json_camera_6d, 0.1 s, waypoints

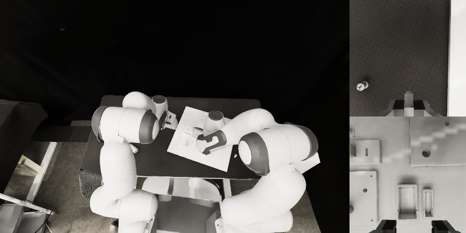R 199 159 1172, 1 58 81, 93 29 -22, 36. L -82 65 1258, 0 55 83, 95 26 -17, 9. Camera 1152, 1 -57 -82
{"right": {"position": [0.199, 0.159, 1.172], "rotation": [0.365, -0.758, 0.541, 0.931, 0.291, -0.221], "gripper": 0.036}, "left": {"position": [-0.082, 0.065, 1.258], "rotation": [0.313, -0.792, 0.523, 0.950, 0.263, -0.171], "gripper": 0.009}}

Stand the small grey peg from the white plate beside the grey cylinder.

{"right": {"position": [0.241, 0.169, 1.166], "rotation": [0.356, -0.762, 0.540, 0.934, 0.298, -0.195], "gripper": 0.036}, "left": {"position": [-0.034, 0.060, 1.263], "rotation": [0.312, -0.780, 0.543, 0.950, 0.263, -0.169], "gripper": 0.000}}
